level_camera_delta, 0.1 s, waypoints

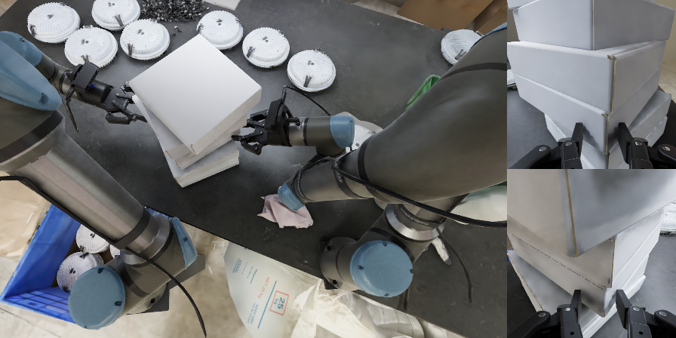R -20 630 332, -86 45 24, 27 0 96, 43. L -297 627 388, 93 26 -26, -27 1 -96, 42. Camera 765, 4 95 32, 100 -4 0

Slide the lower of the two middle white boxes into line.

R497496466500499501498 L508498491500500500499
